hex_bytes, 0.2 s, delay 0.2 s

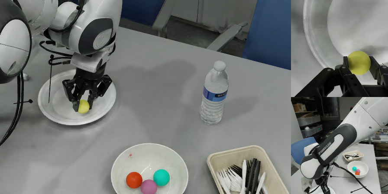R -176 797 759, -26 96 -15, 82 30 49, 39. Camera 835, 0 71 71, 100 0 0

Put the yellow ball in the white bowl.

80480379F800800800922
